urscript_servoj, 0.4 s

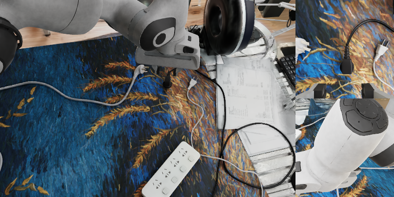R joints 11 53 5 -79 -21 128 6, 704 161 97, 2 -22 -98, 92 -37 11, 45. Camera 481 -280 820, 17 43 -88, 97 -23 8
servoj([0.1981, 0.9213, 0.0893, -1.3817, -0.3714, 2.2324, 0.1002])
rq_move(107)

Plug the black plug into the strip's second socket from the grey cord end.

servoj([0.2345, 1.0355, 0.0535, -1.2791, -0.4066, 2.2425, 0.1257])
rq_move(101)
